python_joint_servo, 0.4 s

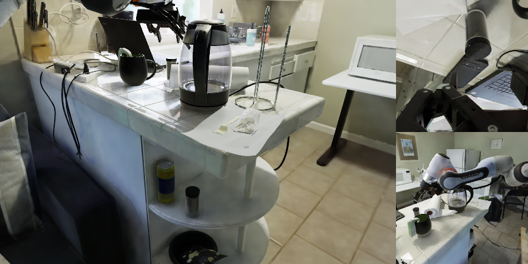R joints -4 47 39 -65 -34 137 10, 827 312 162, 52 25 -82, -42 91 0, 68. Camera 28 -373 281, 75 50 -43, 57 -82 3
arm.servo_j([-0.073, 0.813, 0.683, -1.135, -0.593, 2.398, 0.167])
arm.gripper.move(0.068)

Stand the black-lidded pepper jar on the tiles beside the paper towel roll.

arm.servo_j([-0.070, 0.811, 0.679, -1.134, -0.594, 2.395, 0.166])
